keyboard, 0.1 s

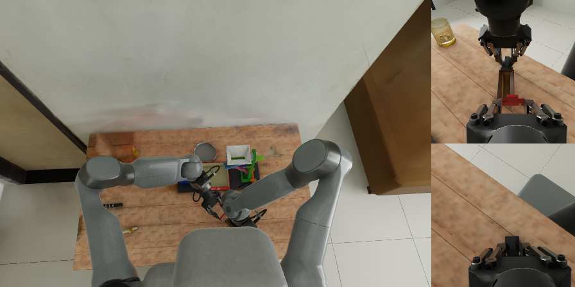R 127 1229 164, 17 97 -19, -75 0 -66, 25. L 36 1199 244, 49 71 -51, -72 0 -69, 37. Camera 1272, 0 90 44, 100 0 0

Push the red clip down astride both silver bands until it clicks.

R> x25 L> d2 f1 x37
